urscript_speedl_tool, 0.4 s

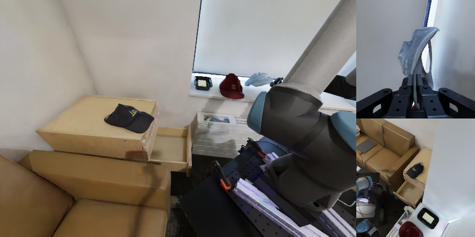R 659 323 789, 19 14 97, 16 97 -17, 4. Camera 500, 3 64 77, 100 -5 0

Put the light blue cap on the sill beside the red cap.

speedl(in_tool([-0.009, 0.054, 0.015, 0.00, 0.00, 0.00]), a=5)
rq_move(254)
